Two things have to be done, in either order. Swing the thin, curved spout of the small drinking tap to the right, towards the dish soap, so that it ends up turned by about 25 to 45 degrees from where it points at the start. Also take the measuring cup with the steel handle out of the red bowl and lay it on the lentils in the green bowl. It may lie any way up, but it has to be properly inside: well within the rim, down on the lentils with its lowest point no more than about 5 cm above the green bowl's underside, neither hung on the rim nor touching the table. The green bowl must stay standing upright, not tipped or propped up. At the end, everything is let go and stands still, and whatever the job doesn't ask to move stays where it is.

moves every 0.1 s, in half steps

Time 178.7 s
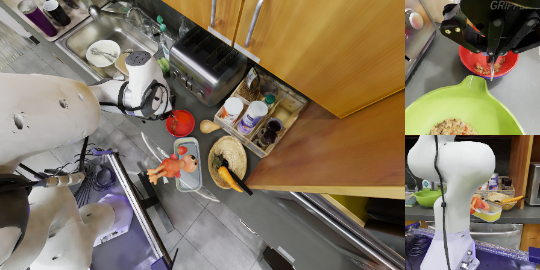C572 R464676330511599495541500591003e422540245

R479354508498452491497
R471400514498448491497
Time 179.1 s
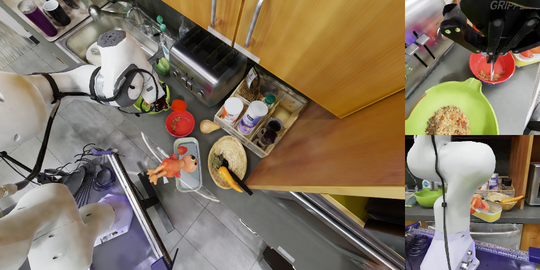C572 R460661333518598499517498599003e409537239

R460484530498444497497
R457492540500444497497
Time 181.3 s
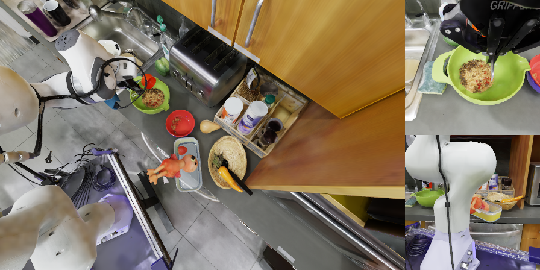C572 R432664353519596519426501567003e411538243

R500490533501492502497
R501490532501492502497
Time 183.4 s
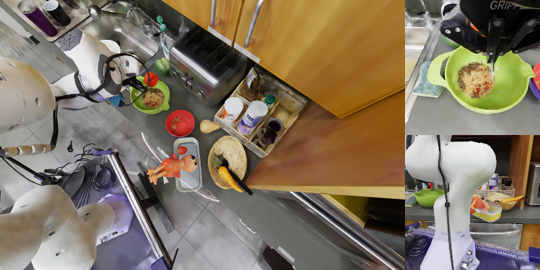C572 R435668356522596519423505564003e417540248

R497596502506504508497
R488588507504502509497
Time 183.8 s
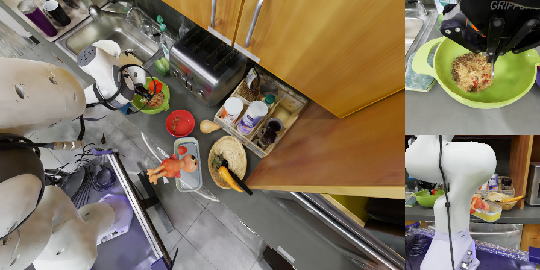C572 R437678355521596519423504564003e424543253

R479544516505502506497
R479538516505502506497
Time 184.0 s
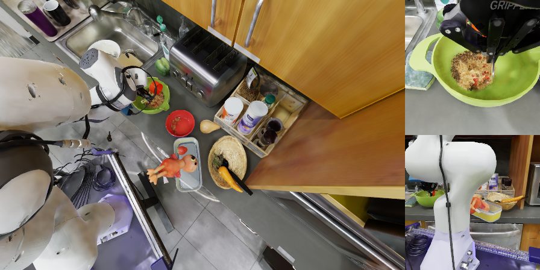C572 R437681355521596519423504564003e425544254

R479536516505502506497
R481536514505500506497
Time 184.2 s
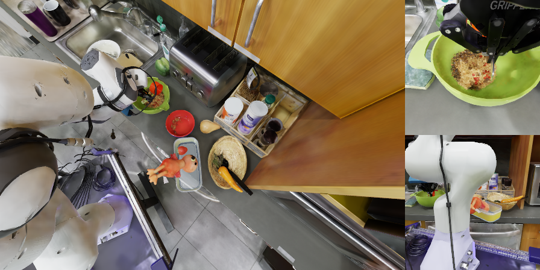C572 R437682355522596520423504564003e426545255

R482538513505500506497
R482538513503502508497
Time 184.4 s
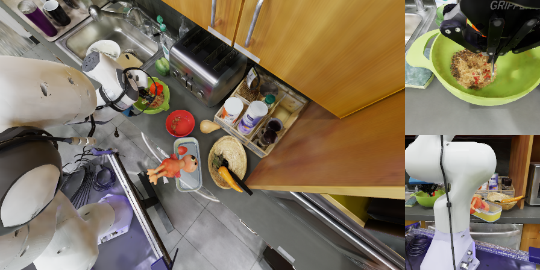C572 R437683355522596520423504564003e427545256

R480534513503502508497
R480528513503502508531
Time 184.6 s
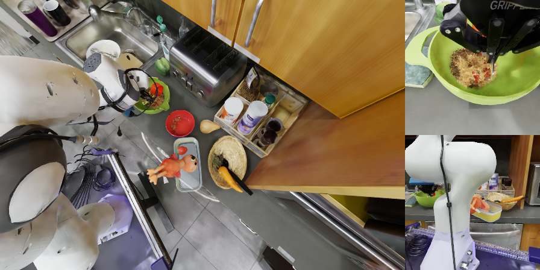C572 R437685355521596519424504564004e427546257

R480522513503500508531
R480520513505500506529
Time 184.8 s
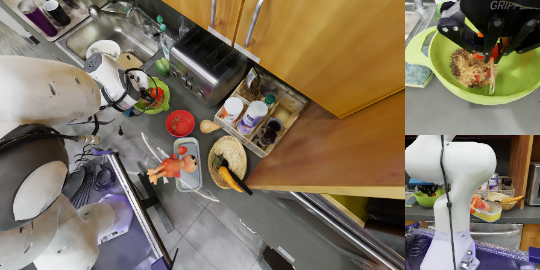C572 R437685355521596520424504564018e428546258

R481518512505500506520
R480518510505500506511
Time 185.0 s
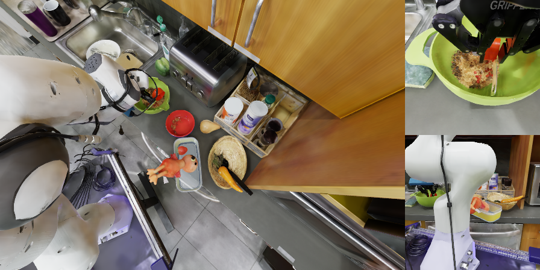C572 R436685356521596521423503564032e428546258

R483518508502502506500
R489514506
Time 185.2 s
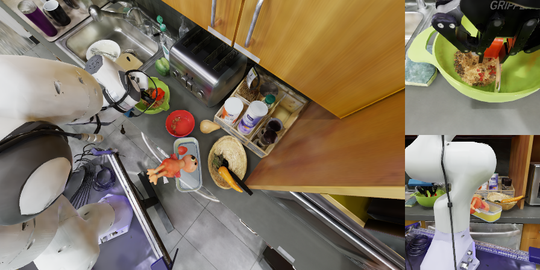C572 R435687356519596521424501564033e428547259

R495506504
hold
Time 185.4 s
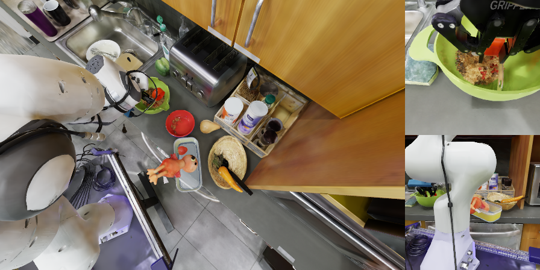C572 R434688357518596521424500565033e429548260

hold
R502496499
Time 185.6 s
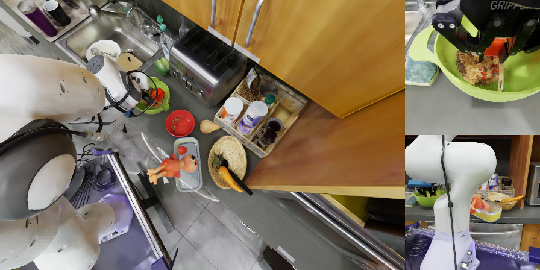C572 R434687357518596521424500565033e429548260

hold
hold
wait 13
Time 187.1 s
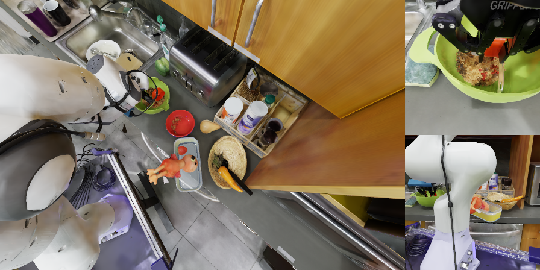C572 R434687357519596521424500565033e428547260

R498456494
R496412491
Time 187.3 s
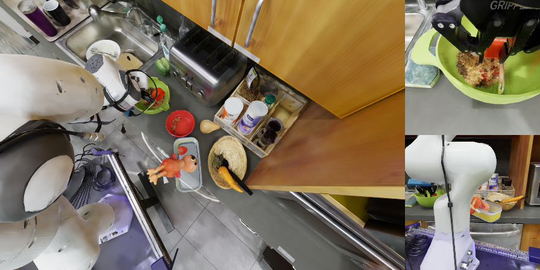C572 R434685358518596522424499565033e427547258

R493374500500498497500
R494354505502494493500
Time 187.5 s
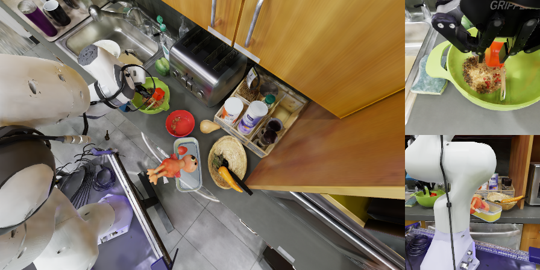C572 R433676360517596523424498565033e423543254

R486362528506492488500
R480378550511488484500
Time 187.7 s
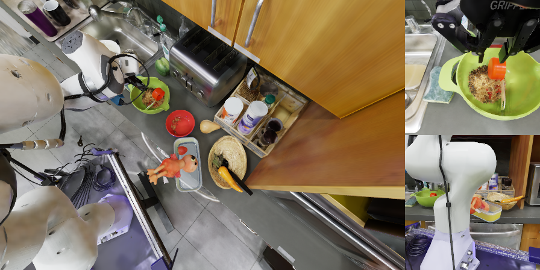C572 R431665363520594527423499563033e417540249

R476412565511488484500
R475438576510488490500
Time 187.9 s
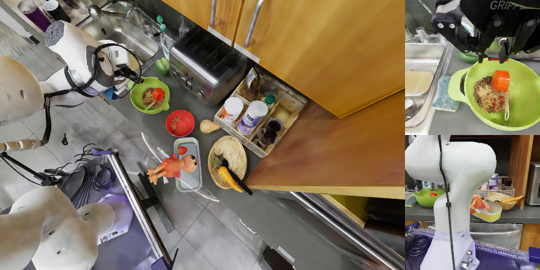C572 R429657367524592531421500561033e413539246

R475456584511490492500
R474470592512492493491
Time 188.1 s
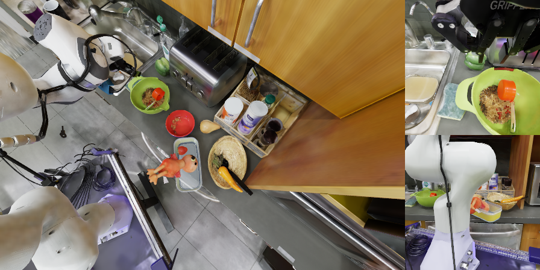C572 R427652372526590536419500558032e413539247

R469480598511492494491
R468488604512492496494
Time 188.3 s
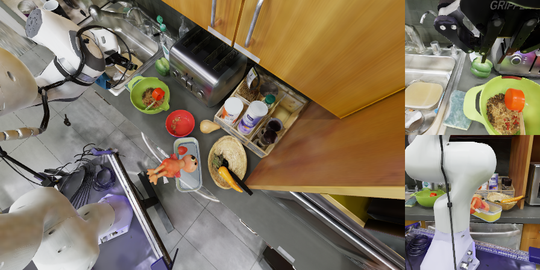C572 R424649378528587541417500556024e414540249

R469494608512492496496
R470496610512492496500
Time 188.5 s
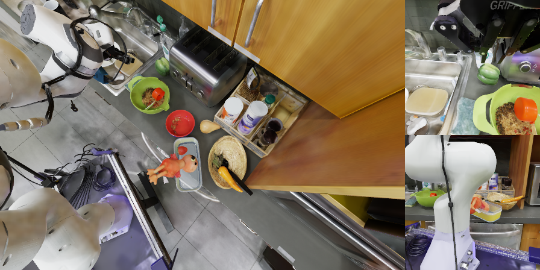C572 R421647384529584545416500554022e416541252

R471498612512492496500
R470498613512492496495
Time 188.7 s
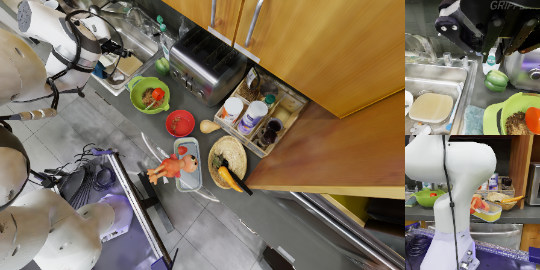C572 R418645391529582550414500551019e417543256

R471498614512492496495
R471498614512492496500
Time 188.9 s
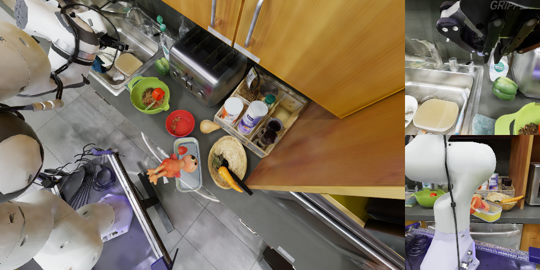C572 R415643398529579554413499549015e419545260

R471498614511492494495
R472500613512494493495
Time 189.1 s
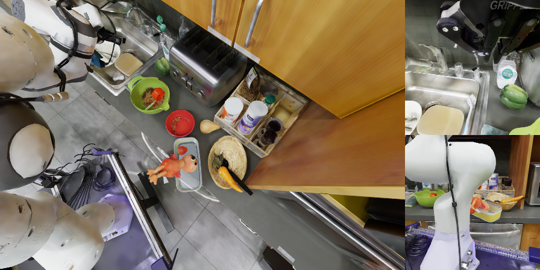C572 R412641404529576558411499546012e419547264

R472502613512494493500
R474502615512494493495
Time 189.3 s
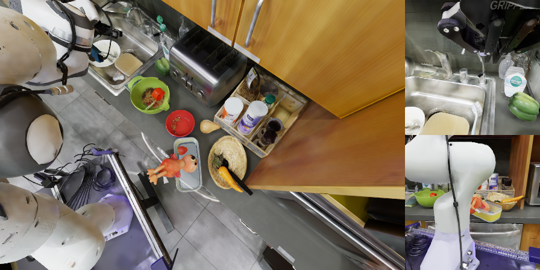C572 R409639411530573561410499544009e419550268

R474504615512494493495
R477506610512494493500
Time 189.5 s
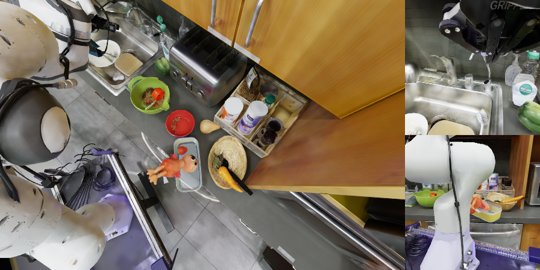C572 R406637418530570565409500542005e419553271

R487514590509496496500
R492518579508496497495
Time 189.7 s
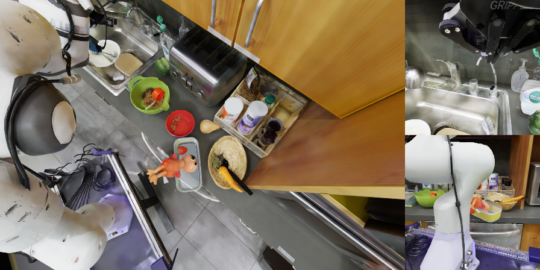C572 R404636422530568568409500540005e419555274

R496518571505498496495
R496516565505498496500
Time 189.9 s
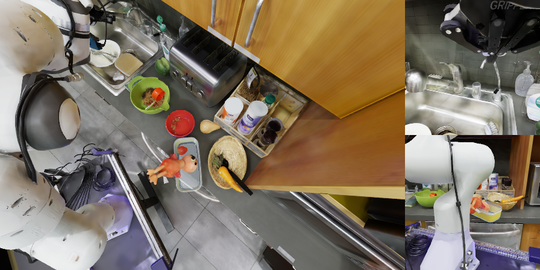C572 R403635427529565570408499539000e419557277

R497518560
R500520553503500498500
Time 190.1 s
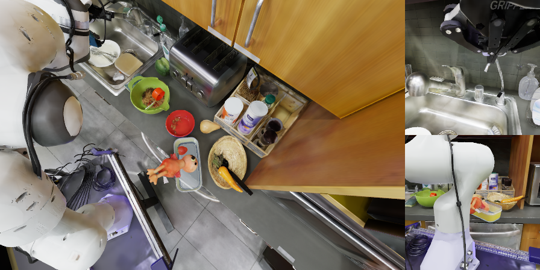C572 R401634429529564571408499538000e418559279

R505524546
R507526542502500496500
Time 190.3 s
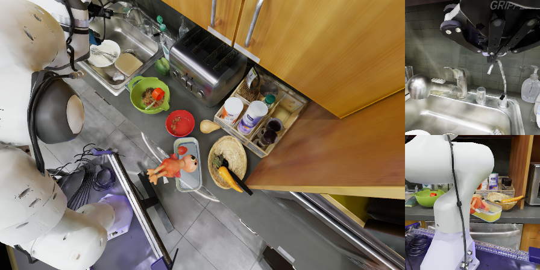C572 R400633431529563572407499537000e418560280

R507526540
R506526538
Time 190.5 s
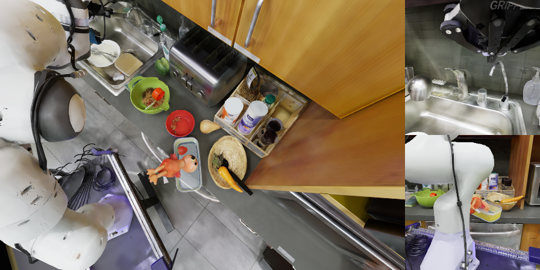C572 R400633433529562573407500537000e418561281

R508526537500502497500
R508526531
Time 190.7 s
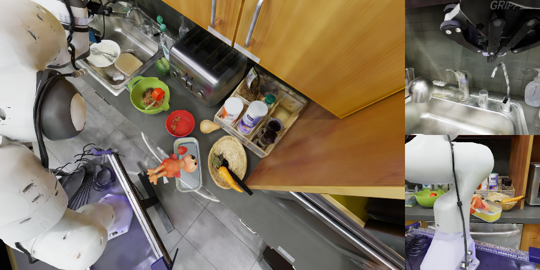C572 R399632434529562573407500537000e418561282

R512528526
R514530522
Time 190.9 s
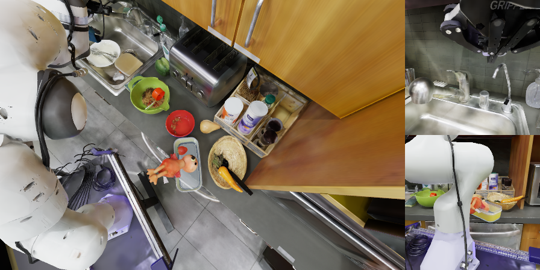C572 R399632435529561574407500536000e417562282

R516530518
R516532518
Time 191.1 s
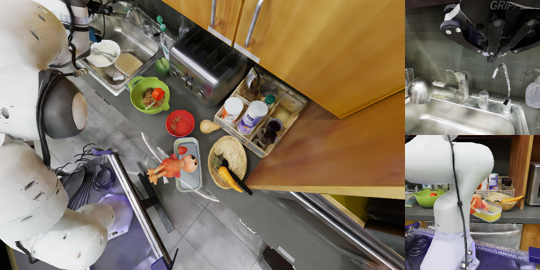C572 R400633436529561573407500537000e417563283

R512528516
R507520512
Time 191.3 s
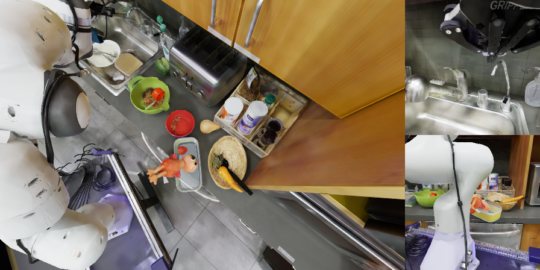C572 R401636437530562573407500538000e418564284

R503508508
hold
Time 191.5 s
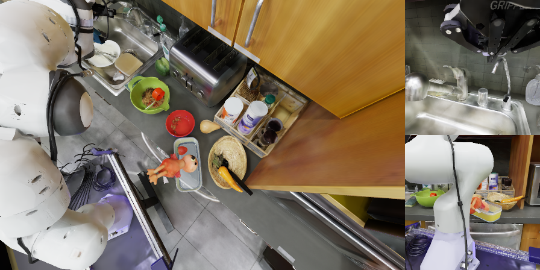C572 R401637438530562573408500538000e418565285

R500494500
R500494497
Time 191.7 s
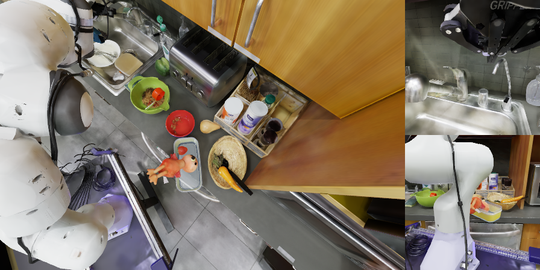C572 R401636438530562573408500538000e418566286

R499496496
R501498494
